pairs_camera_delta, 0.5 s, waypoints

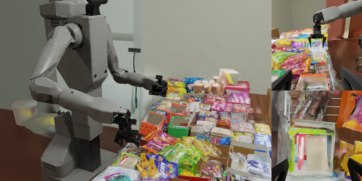R -30 290 1479, 15 77 62, 95 7 -32, 89. L 126 19 1827, -35 25 -90, -94 -11 33, 73. Base. Camera 933, 0 -94 -34

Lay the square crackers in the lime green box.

R: position x=+2 y=-6 z=-2 grip=+1 | L: position x=+1 y=-1 z=+0 rotation rx=+0.1 ry=-0.2 rz=+0.1 grip=+2 | base forward=+0 left=+0 turn_left=+0.0
